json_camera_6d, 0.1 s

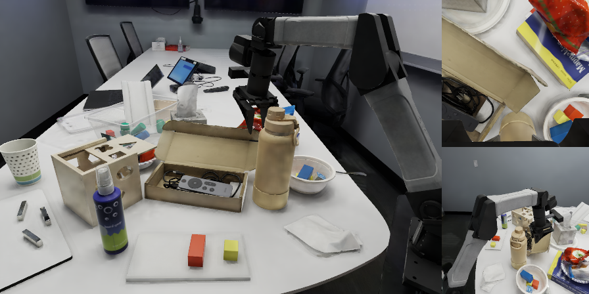R 101 -49 753, -11 80 60, 93 -13 34, 42. Camera 458, 3 -90 -44
{"arm": {"position": [0.101, -0.049, 0.753], "rotation": [-0.353, -0.591, 0.726, 0.929, -0.131, 0.345], "gripper": 0.042}}

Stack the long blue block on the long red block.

{"arm": {"position": [0.159, -0.062, 0.765], "rotation": [0.040, -0.619, 0.784, 0.989, 0.137, 0.058], "gripper": 0.041}}
